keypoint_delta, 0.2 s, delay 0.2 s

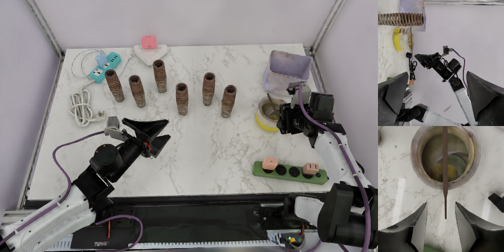R 325 824 482, -20 69 70, 97 3 24, 41. L -81 710 389, 58 2 82, 2 -100 1, 85. Camera 936, -1 87 49, 100 1 0

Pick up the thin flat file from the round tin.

R502490505507495509499491507 L500496501497497499500497502
